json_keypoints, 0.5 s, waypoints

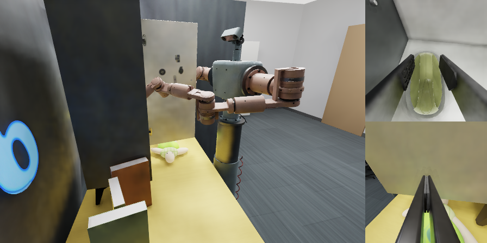R 316 -268 231, -17 96 -21, 98 18 -1, 0. L 734 35 394, 77 -1 -64, -1 -100 -1, 44. Camera 675 925 722, -33 -88 -34, -94 35 0
{"right": {"points": [337.4, -383.2, 256.4, 306.6, -269.6, 230.9, 326.3, -266.0, 230.7]}, "left": {"points": [642.1, 36.3, 471.3, 733.6, 3.5, 394.0, 734.6, 67.5, 394.4]}}

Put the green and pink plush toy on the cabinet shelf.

{"right": {"points": [337.4, -383.0, 256.3, 306.7, -269.4, 230.8, 326.3, -265.9, 230.6]}, "left": {"points": [592.3, 33.8, 520.1, 680.7, -1.7, 440.2, 684.2, 63.3, 441.7]}}
